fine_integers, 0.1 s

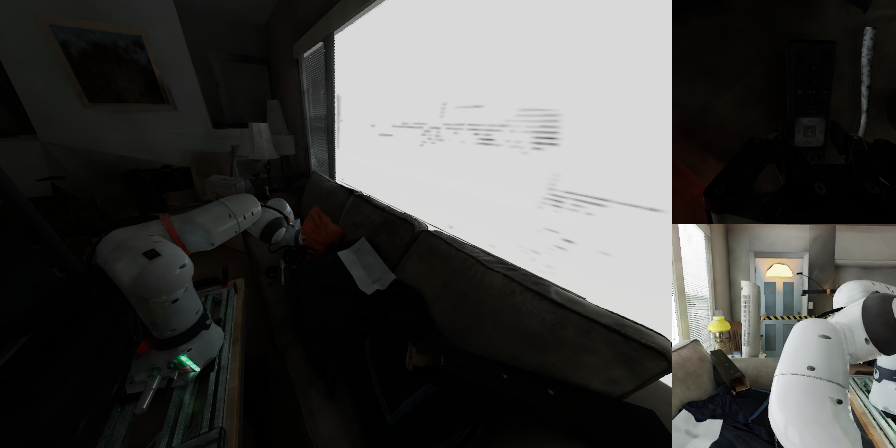R 359 562 -59, -10 -4 -99, -99 13 9, 52. Camera 270 -455 794, 31 82 -48, 93 -36 0
35939,56158,-5858,20093,-22772,-507,5187

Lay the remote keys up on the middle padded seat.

36255,56352,-6467,20247,-22850,-328,1164
